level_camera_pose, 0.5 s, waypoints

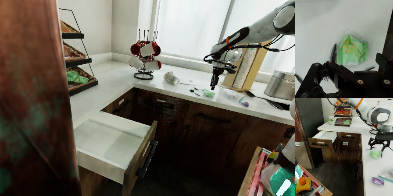R 534 325 1008, -1 100 0, -31 -1 -95, 88. Camera 389, 5 42 91, 99 -12 0
R634581502499600500469499405088

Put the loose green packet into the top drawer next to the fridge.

R633594502500600500468500405088
